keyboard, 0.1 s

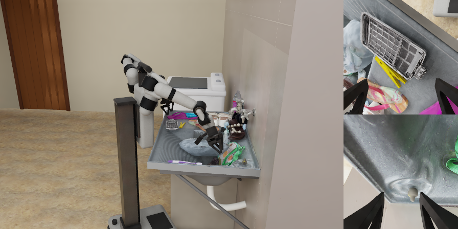R 257 719 1427, 43 87 -24, 33 10 94, 43. L -18 710 2003, 24 82 -52, -32 57 76, 82. Base. Camera 792, 0 34 94, 100 0 0

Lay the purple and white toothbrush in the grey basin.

R> a18 f3 s3 k1 q1 j2
